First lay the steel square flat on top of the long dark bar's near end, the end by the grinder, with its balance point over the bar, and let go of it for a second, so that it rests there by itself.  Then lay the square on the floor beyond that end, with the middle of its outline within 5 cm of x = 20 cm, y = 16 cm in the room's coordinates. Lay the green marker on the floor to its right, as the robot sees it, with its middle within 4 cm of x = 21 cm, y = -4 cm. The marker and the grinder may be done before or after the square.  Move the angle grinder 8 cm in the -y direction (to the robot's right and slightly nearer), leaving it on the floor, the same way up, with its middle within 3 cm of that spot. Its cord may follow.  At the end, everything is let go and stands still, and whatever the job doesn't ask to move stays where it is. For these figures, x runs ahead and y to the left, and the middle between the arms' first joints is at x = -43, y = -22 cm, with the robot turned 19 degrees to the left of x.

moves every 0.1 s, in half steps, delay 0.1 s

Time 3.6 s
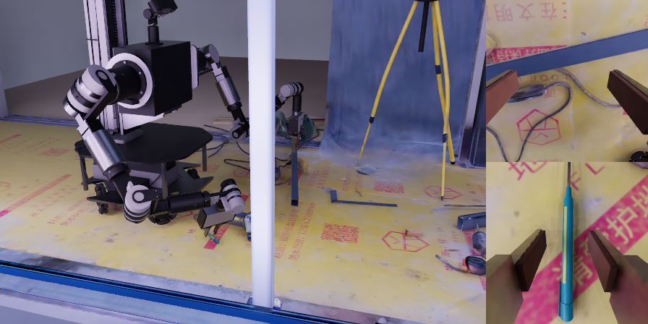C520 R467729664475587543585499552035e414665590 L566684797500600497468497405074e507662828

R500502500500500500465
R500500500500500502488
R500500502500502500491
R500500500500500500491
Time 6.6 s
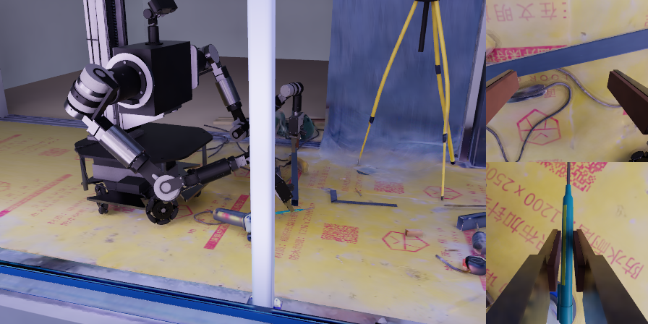C520 R552703661549587510522499403009e438657619 L566684797500600497468497405074e507662828

R549580508500510500491
R534584505
R531584502
R521562502
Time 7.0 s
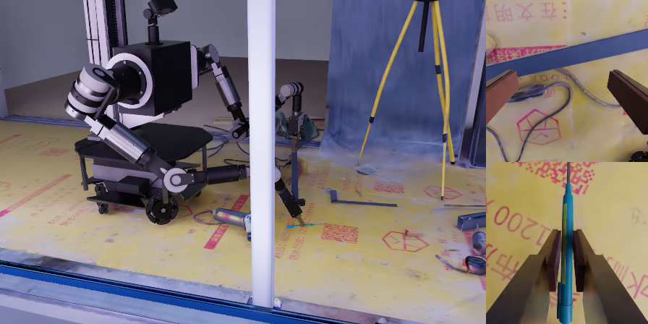C520 R561721662549587508518499402010e443654628 L566684797500600497468497405074e507662828

R513540501
R506528501
R502522502
R500510500500500500521
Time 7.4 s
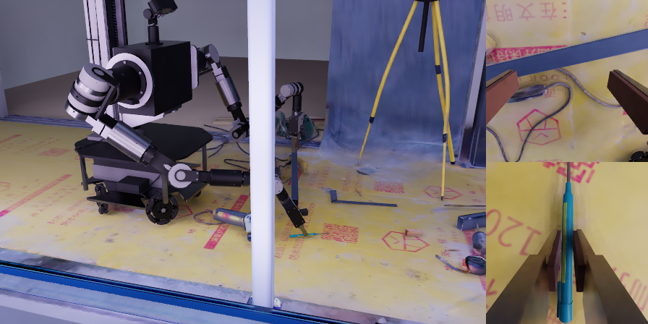C520 R563728662549587508518499402010e445652630 L566684797500600497468497405074e507662828

R500502500500500500521
R500500500500500500509
hold
hold
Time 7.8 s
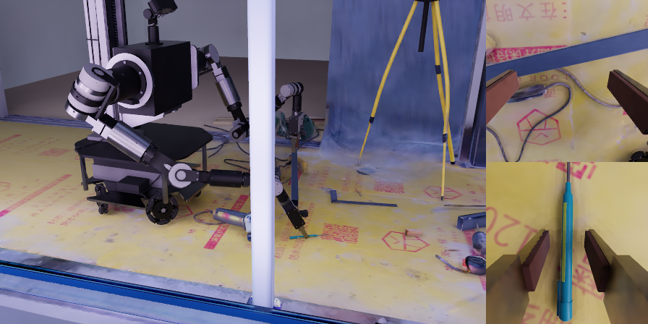C520 R563729662549587508518499402029e445652630 L566684797500600497468497405074e507662828

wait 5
R500478500
R500456500500504500500
R502424500500508502500
R502402500498508502500
R486392503499516504500
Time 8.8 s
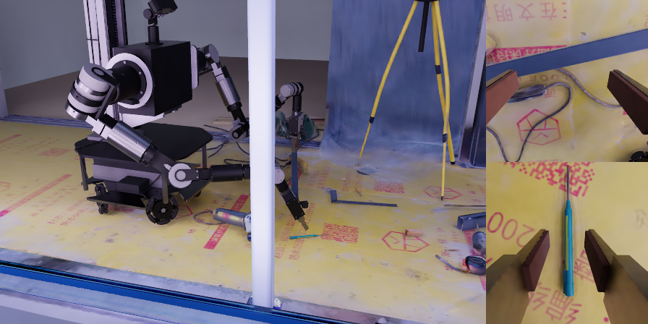C520 R562713662548588506514499401029e446651629 L566684797500600497468497405074e507662828

R467392507499524506500
R434422516500534510512
R405456524501542514512
R390480530501544516513
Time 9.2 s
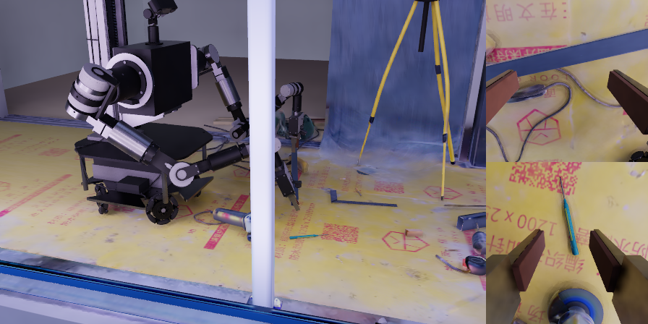C520 R547697664539592494487499401041e445652632 L566684797500600497468497405074e507662828

R392496529503544514509
R390500530505544513512
R386500530507544515509
R386504530509544514511e463526526
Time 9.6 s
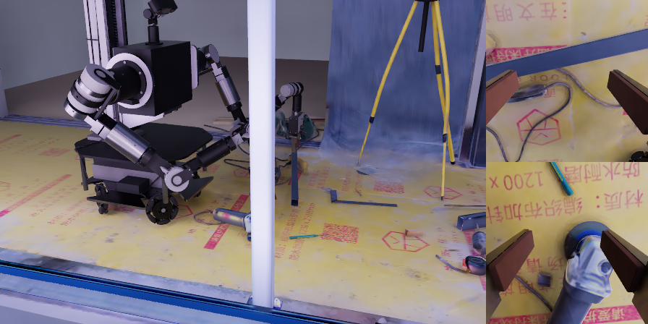C520 R522696670524596486454499411059e437658641 L566684797500600497468497405074e507662828

R388506530509544512509e462526522
R407524524508536510509
R421542521508530509506
R455546512503516505500
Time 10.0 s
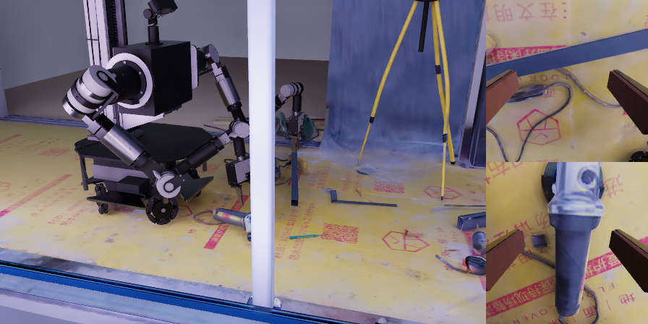C520 R501701675512598486430499429073e429663645 L566684797500600497468497405074e507662828

R489546504
R498526500e498504482
R498508498e506500482
hold
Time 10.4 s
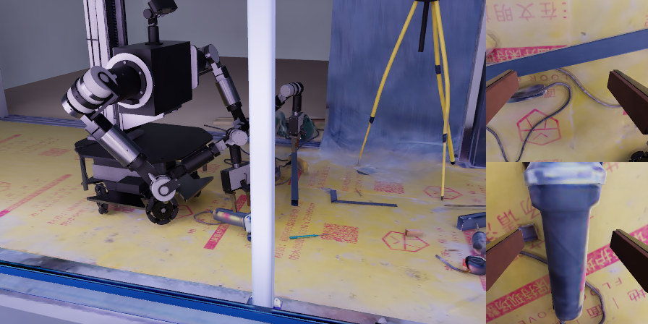C520 R500707676511598487429499429073e425666645 L566684797500600497468497405074e507662828

hold
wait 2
R499514506
R496528511502498500500
R494538509
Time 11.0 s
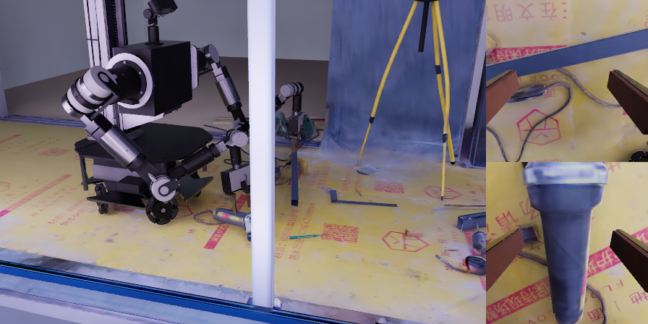C520 R500710677512598487429499429073e424666644 L566684797500600497468497405074e507662828

R495544505500496500500
R497544503e496506482
R498544500e500504480
R502538498
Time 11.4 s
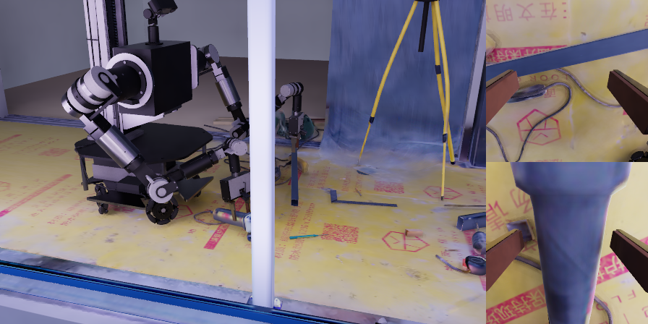C520 R499719678512598488431500428073e422668643 L566684797500600497468497405074e507662828

R500534498
R498518498500500502460
R498504500500502502460
R500500500500500500460
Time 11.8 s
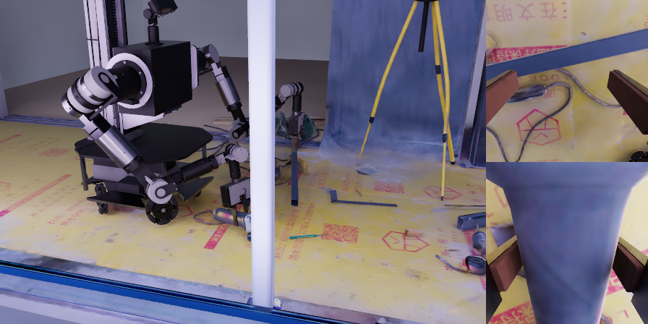C520 R499723678511599488431499428056e421669642 L566684797500600497468497405074e507662828

R500500500500500500460
R500500500500500500460
hold
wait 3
R500486500
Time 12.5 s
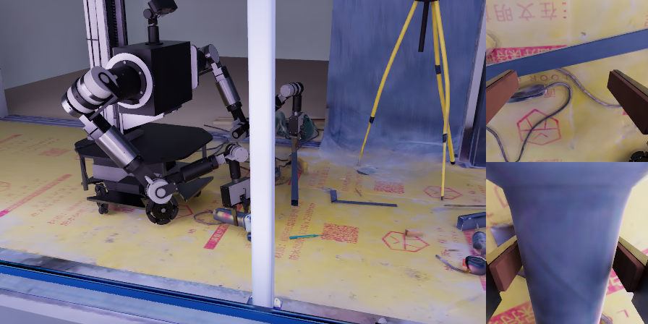C520 R499723678511599488431499428056e421669642 L566684797500600497468497405074e507662828

R500472500
R488472484
R475480467
R464490455
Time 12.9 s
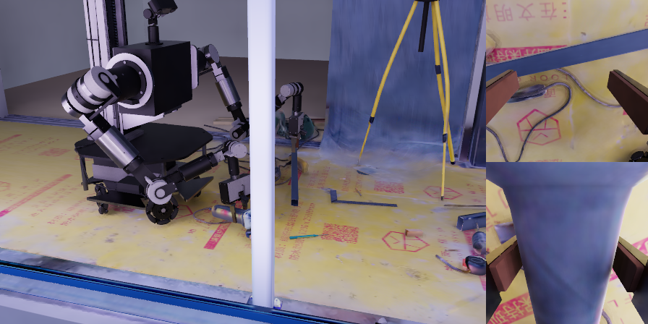C520 R496718674511599488430499428056e420670639 L566684797500600497468497405074e507662828

R459498449e466520448
R461504451e465518450
R465506452
R478514472
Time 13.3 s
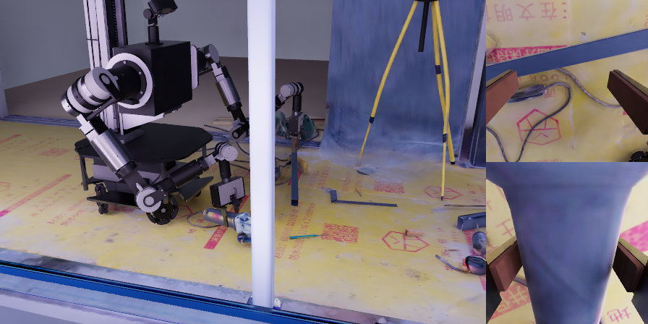C520 R488718664511599488430499428056e413673631 L566684797500600497468497405074e507662828

R489522488
R495522497
R500520498
R500510500500500500519
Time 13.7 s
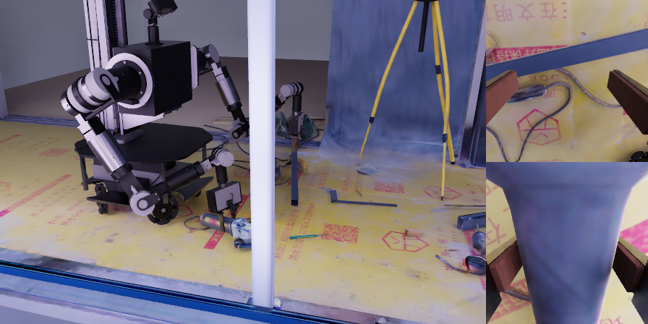C520 R486723662511599488431499428056e410675628 L566684797500600497468497405074e507662828

R500502500500500500519
R500500500500500500512
hold
hold
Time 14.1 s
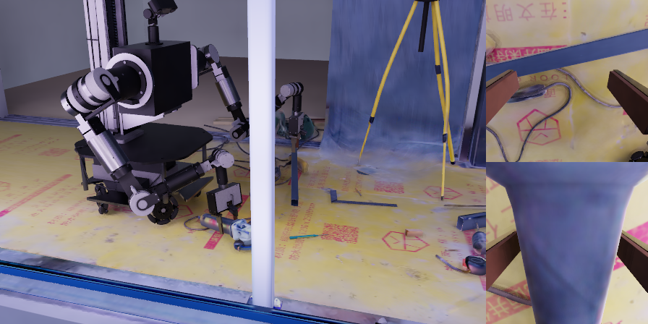C520 R486723662511599488430499428074e411674628 L566684797500600497468497405074e508662828

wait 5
R500480500 L513508493500512498500
R500458500 L523516485499522496500
R502426498 L538526476499538494495
R502400498 L552534466496552491495
R506396482 L558540465496556491494
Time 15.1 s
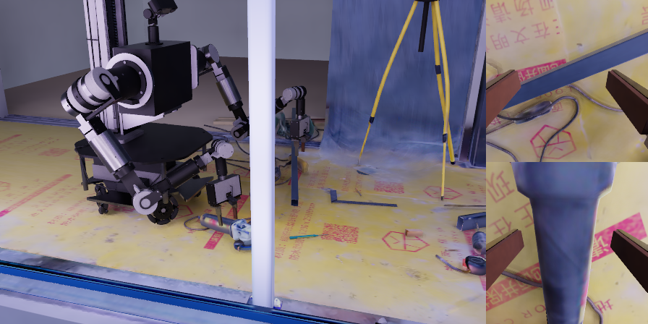C520 R486708662511599487430498428074e415672628 L574690791504600494442497419071e511660832

R509402467 L562542462494560491495
R507428468 L563542462492560491494
R507454476 L562542462494560493495
R503478487e506496501 L563540460492560493494
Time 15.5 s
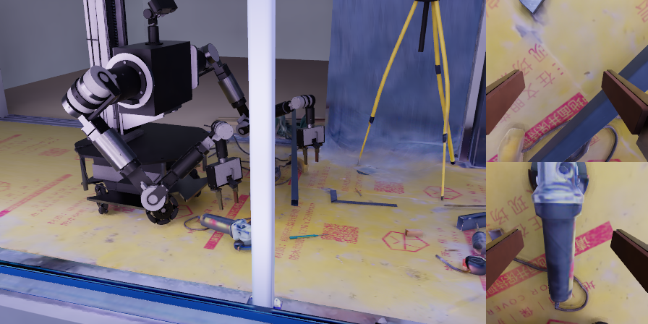C520 R487692656511599488430499428074e423669626 L588700782506599486411499454063e519654837

R502494498e497502507 L563540460491560496500
L562542462491560496495
L565542462489560496500
L556552466492544500500
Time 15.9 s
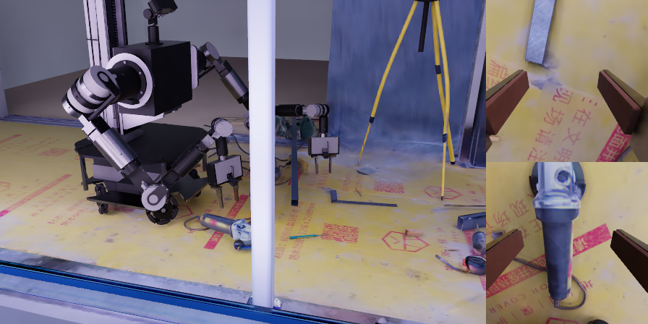C520 R487691655511599488430499428074e423668627 L602710773500597476400500501057e528643833

L549562469494530501500
L530550477498516500500
L517534486
L507520494
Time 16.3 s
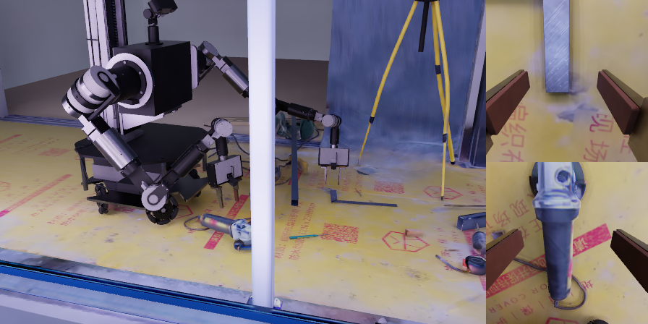C520 R487691655511599488430499428074e423668627 L609721769497597475401500514057e535633823

hold
hold
hold
L503512497
L505526493
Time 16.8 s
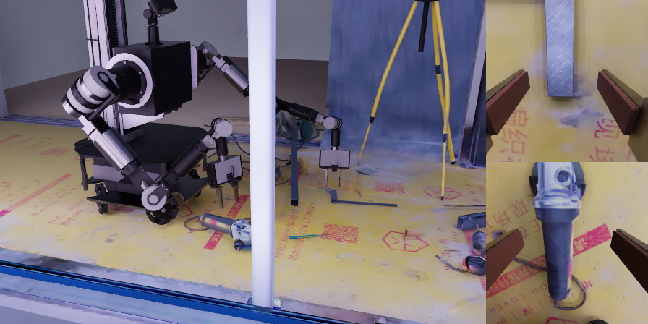C520 R487691655511599488430499428074e423668627 L609723768497597475401500514057e537630819

L503526493500500500495
L503526495500500500495
L502520498
L500512498
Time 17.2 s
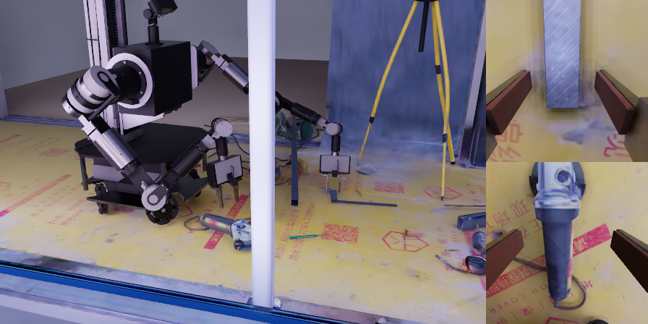C520 R487691655511599488430499428074e423668627 L610728768497597475401500514053e538625813

L500508498500500500460
L502500498500500500460
L502498500500500500470
L500500500500500500472
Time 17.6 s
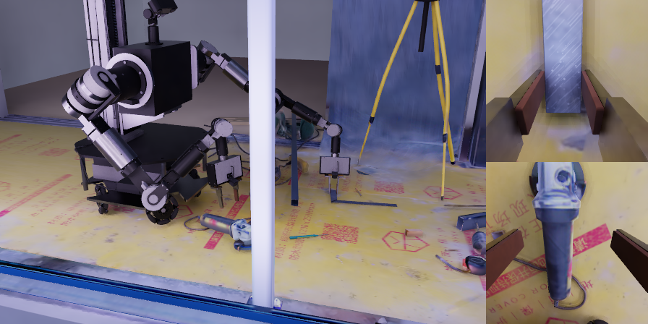C520 R487691655511599488430499428074e423668627 L610729768497597475401500513029e539623811

L500500500500500500472
L500500500500500500472
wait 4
L500478498
L500456498500502500490
L491430498500508500490e487544554
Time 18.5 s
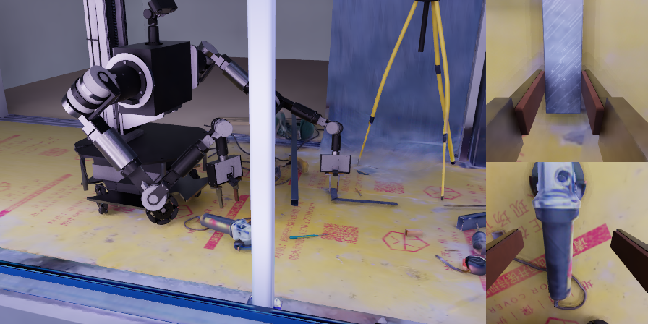C520 R487691655511599488430499428074e423668627 L610724767496597475401500514029e538627816

L486402491498514500490
L483392487498518498490
L480390484500520498490
L458406466500536498490
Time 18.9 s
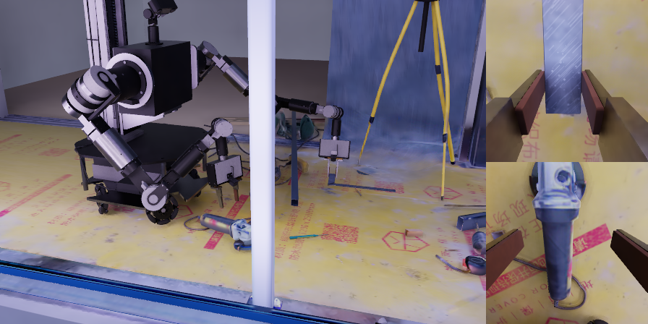C520 R487691655511599488430499428074e423668627 L605701764493597475404500527029e537631822

L438420450498552500490
L424450440498560500490
L417474436498564498490
L413494435498566500490
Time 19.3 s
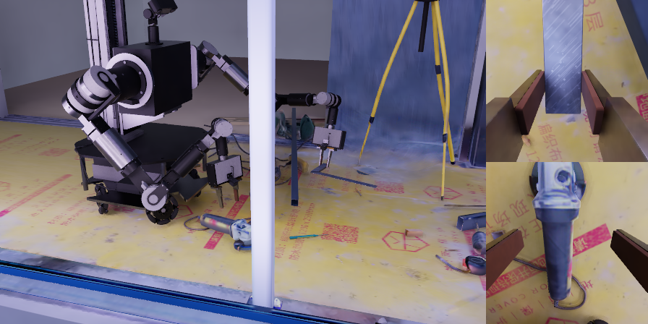C520 R487691655511599488430499428074e423668627 L589690752483596479425501567029e537629819

L413502435498566502490
L419512437498560502490
L424522440498556500490
L447530460500538500490
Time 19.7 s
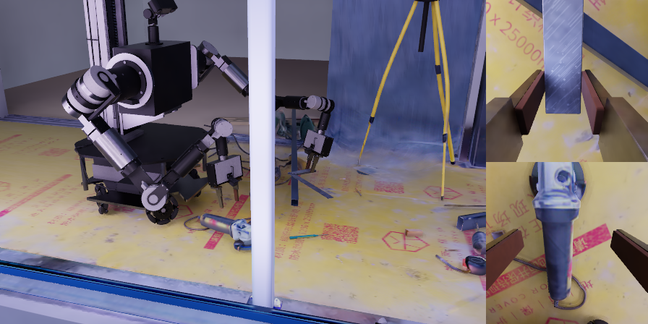C520 R487691655511599488430499428074e423668627 L571692739474596489464501593029e535629810

L469534478500520500490
L486520491500508500490
L495504497
hold
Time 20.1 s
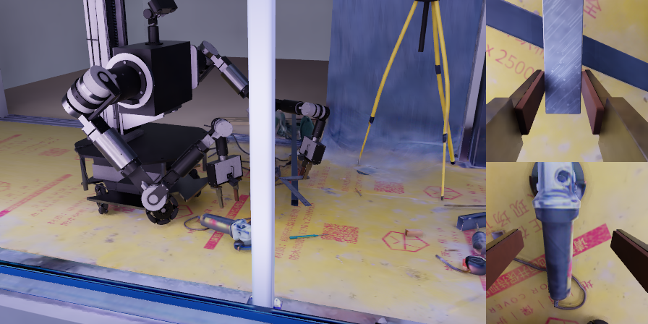C520 R487691655511599488430499428074e423668627 L567697736473596491472501596029e534631806

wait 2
L502512500
L502522500
L502524500
L502522500
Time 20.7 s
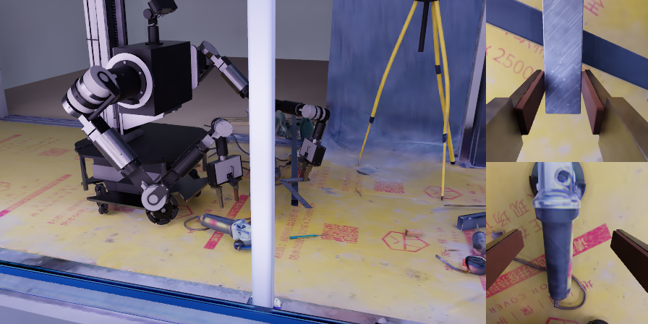C520 R487691655511599488430499428074e423668627 L568700736473596491472501596029e533631806

L500516500
L498510500
L500506500
hold
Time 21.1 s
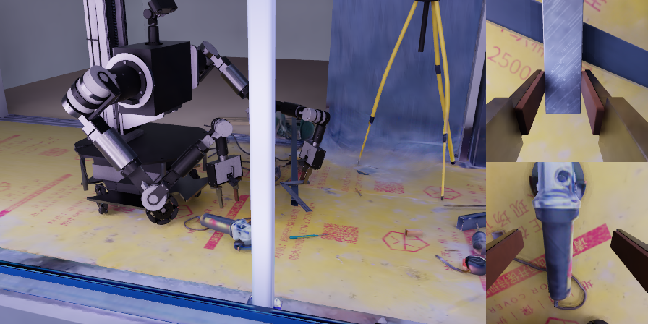C520 R487691655511599488430499428074e423668627 L568703736473596491472501596029e533631805

hold
hold
L500500500500500500524
L500500500500500500524
L500500500500500500515
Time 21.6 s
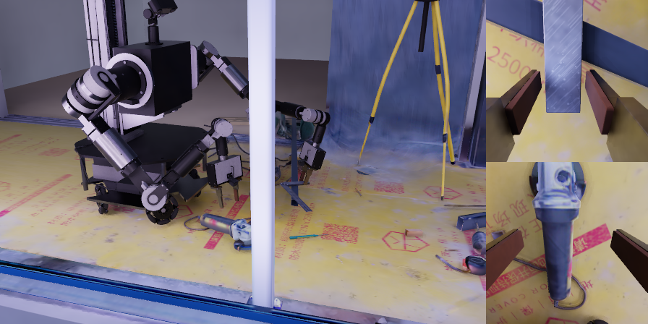C520 R487691655511599488430499428074e423668627 L568703736473596491472501596052e533632806

hold
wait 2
L500498500502500491500
L500498502505500483500
L501500504508500472500
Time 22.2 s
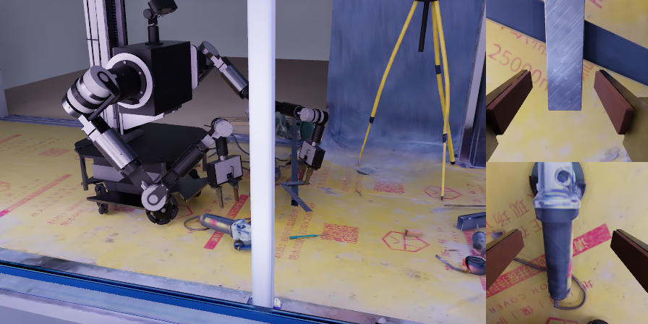C520 R487691655511599488430499428074e423668627 L568702736480598493472501596052e532634807

L502498502513500463500
L500500500512500459500
L500502502513500454500
L500504502513500456500
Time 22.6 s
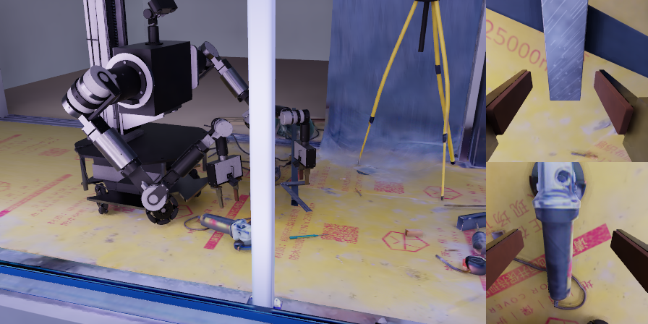C520 R487691655511599488430499428074e423668627 L569702736512599502472501596052e528641810

L500504502512500461500e457548489
L498504502508500472500e450550484
L495506497504500481500
L498502498502500491500
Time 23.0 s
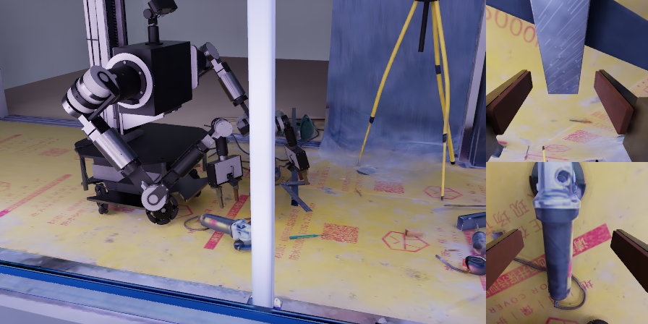C520 R487691655511599488430499428074e423668627 L570702736535593509472501596052e522648809

Le489508496
Le491508496
hold
hold
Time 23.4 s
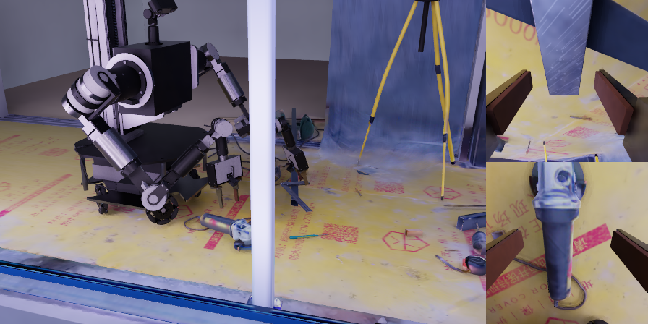C520 R487691655511599488430499428074e423668627 L570702736535593509472501596052e520649808

hold
L500502500500500500460
L500502500500500500460
L500500500500500500470
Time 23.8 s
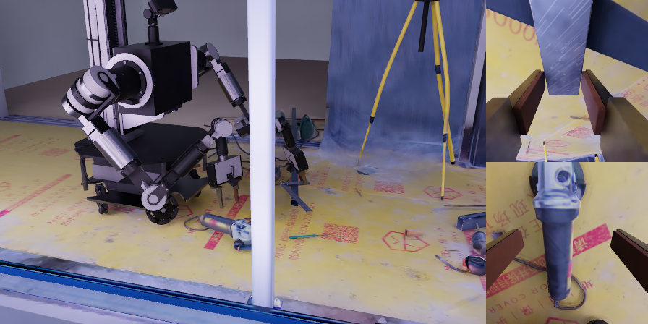C520 R487691655511599488430499428074e423668627 L570702736535593509472501596029e520649808

L500500500500500500472
L500500500500500500472
L500500500500500500472
L502480500
L506460501500504500490
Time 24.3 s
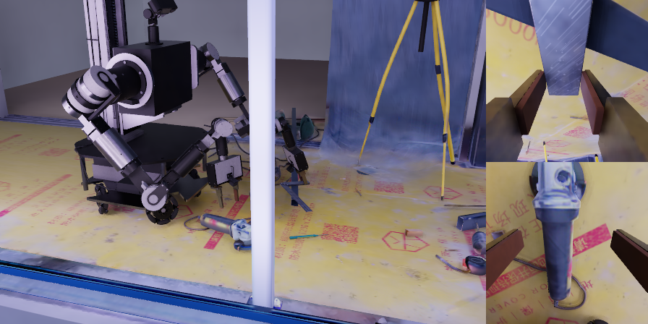C520 R487691655511599488430499428074e423668627 L570701737535593509472501596029e521648809

L540446498500516498490
L571440497502528498490e523474501
L598458498502536498490e526472509
L609484495500540498490
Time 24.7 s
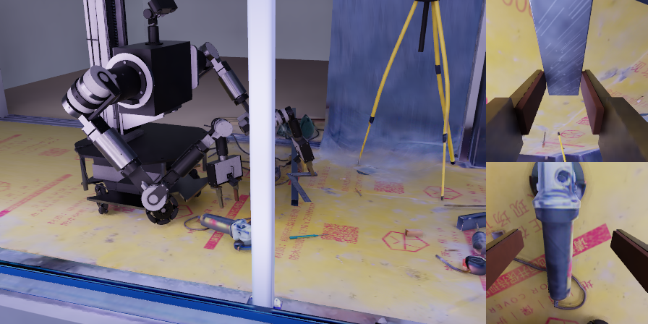C520 R487691655511599488430499428074e423668627 L583691735537593502493501600029e526643810

L613504503499538496490
L609518501501536496490
L586546502502528498490
L568570502500520498490
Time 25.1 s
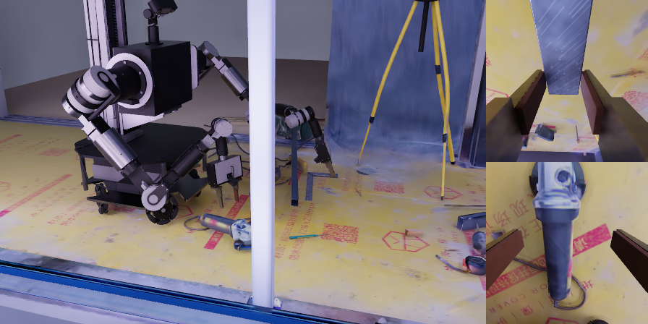C520 R487691655511599488430499428074e423668627 L605696735538592492520500598029e532636812

L544586503500510500490
L524592505e481514469
L515592501e478514464
L510592500
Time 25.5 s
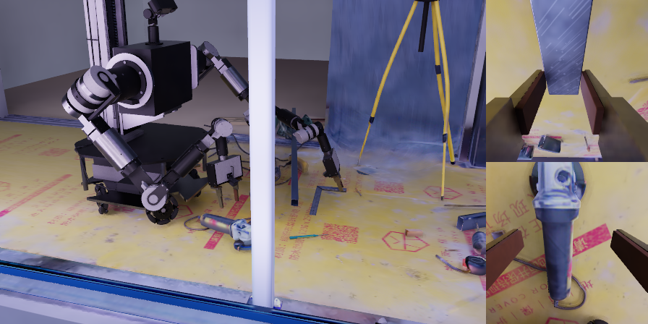C520 R487691655511599488430499428074e423668627 L613716735538592490524501597029e530636807

L506566501
L504544501
L504528499
L502520500
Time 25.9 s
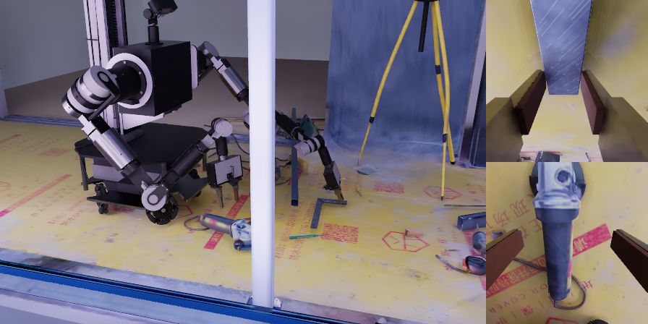C520 R487691655511599488430499428074e423668627 L614727735538592490524501597029e528636802

L500510500500502500520
L500500500500502500520
L500500500500500500512
hold
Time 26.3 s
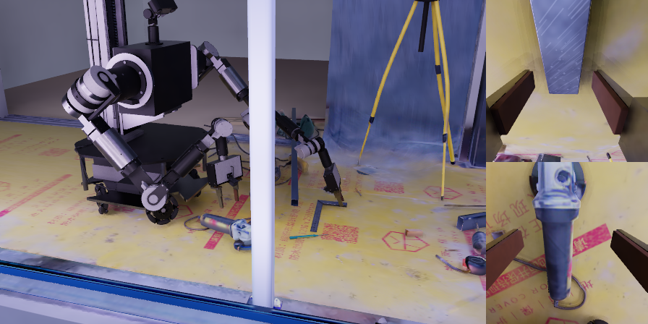C520 R487691655511599488430499428074e423668627 L614728735538592490525500597048e528636801

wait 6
L496484501
L492466502
L487444505
L483426506
